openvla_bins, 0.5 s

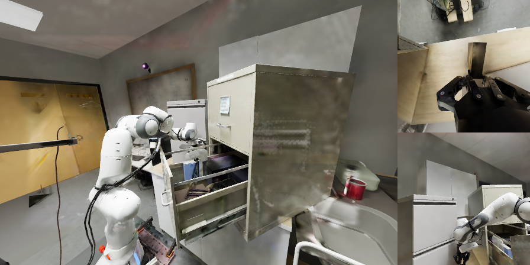R -33 254 1077, 8 96 26, -71 -12 69, 29. Camera 651, -5 -97 -23

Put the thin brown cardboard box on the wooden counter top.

128 138 130 127 128 129 0
